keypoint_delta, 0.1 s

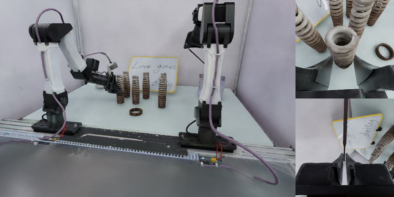R 219 90 1052, 2 65 76, -33 72 -61, 4. L -157 323 980, 89 31 34, 36 -1 -93, 48. Camera 403, 0 36 93, 100 0 0

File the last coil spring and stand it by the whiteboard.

R536510513485523481486513484 L500500498485498540517497459
